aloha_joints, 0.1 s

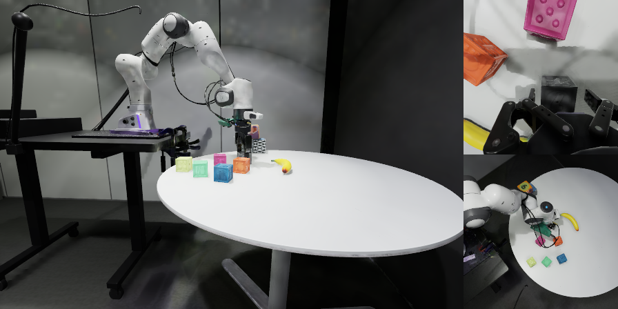R joints -16 50 -5 -106 9 155 -49, 574 -228 34, 0 0 -100, -37 93 0, 84. Camera 582 -1221 245, -6 98 -20, 100 6 0
[-0.278, 0.878, -0.091, -1.849, 0.165, 2.703, -0.856, 1.00]

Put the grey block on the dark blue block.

[-0.284, 0.898, -0.086, -1.817, 0.166, 2.694, -0.860, 1.00]
